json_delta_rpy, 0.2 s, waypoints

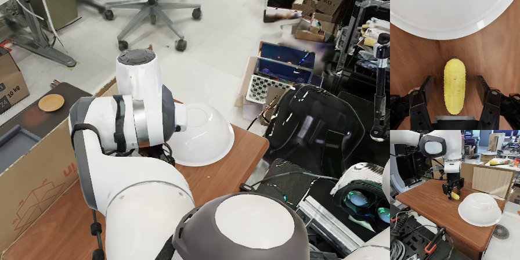R 563 -20 14, -1 -1 -100, -99 17 0, 67. Camera 151 407 790, 38 -56 -73, -83 -56 0

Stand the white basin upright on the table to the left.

{"arm": {"position": {"x": 0.3, "y": -0.4, "z": 16.4}, "rotation": {"roll": 0.1, "pitch": 0.1, "yaw": 0.1}, "grip": 0.95}}
